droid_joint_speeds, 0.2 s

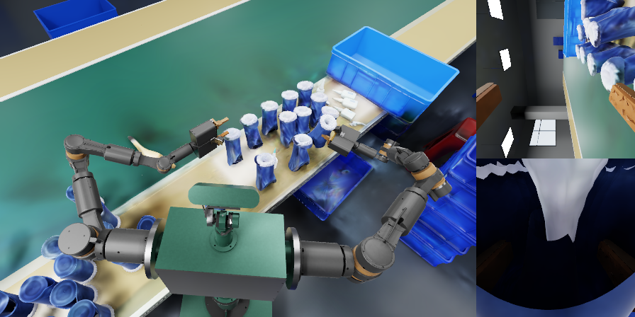R joints 2 48 116 48 -114 -80 45, 629 -402 152, 52 85 0, 85 -52 -3, 56. L joints -13 61 21 -120 21 46 -26, 493 42 289, 68 -73 -1, -1 0 -100, 72. Camera -195 -38 1101, 55 2 -83, 6 -100 2

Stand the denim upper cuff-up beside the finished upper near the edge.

[-0.18, 0.07, 0.03, -0.11, 0.07, -0.03, -0.05, 0.59, 0.00, 0.00, 0.00, 0.00, 0.00, 0.00, 0.00, 0.00]
